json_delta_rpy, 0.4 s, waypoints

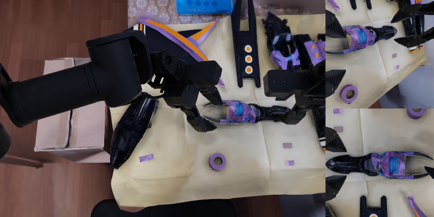R 374 -317 65, 0 4 -100, 100 -2 0, 47. L 355 -133 71, -19 -61 -76, -96 29 1, 62. Camera 152 4 794, 29 0 -96, -1 -100 0

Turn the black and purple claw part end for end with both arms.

{"right": {"position": {"x": 2.3, "y": 0.3, "z": -39.2}, "grip": 0.42}, "left": {"position": {"x": 0.3, "y": -10.4, "z": -48.3}, "rotation": {"roll": -0.4, "pitch": -0.3, "yaw": 0.3}, "grip": 0.29}}
